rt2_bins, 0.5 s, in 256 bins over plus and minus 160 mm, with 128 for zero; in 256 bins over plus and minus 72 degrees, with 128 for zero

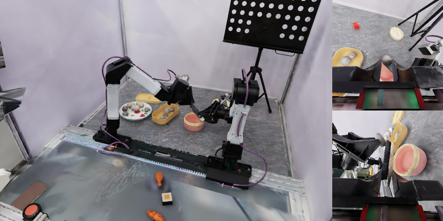R 242 -117 109, 27 95 -15, 33 -24 -91, 32. L 303 -42 148, 91 -24 -35, -13 -94 31, 31. Camera -778 -256 817, 79 26 -56, 32 -95 0

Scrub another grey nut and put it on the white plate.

0 130 127 125 127 129 126 255 98 201 125 144 167 118 254
